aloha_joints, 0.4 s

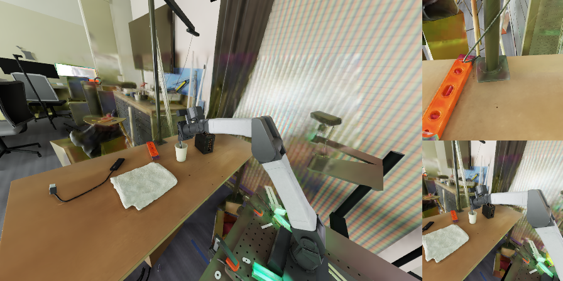R joints -2 134 118 -11 -1 0, 652 -19 130, 89 -1 -45, -2 -100 -1, 15. Camera 139 353 438, 56 -71 -43, -75 -65 12
[-0.033, 2.330, 2.051, -0.185, -0.016, -0.005, 0.21]

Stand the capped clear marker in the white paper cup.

[-0.035, 2.317, 1.966, -0.094, -0.020, -0.001, 0.00]
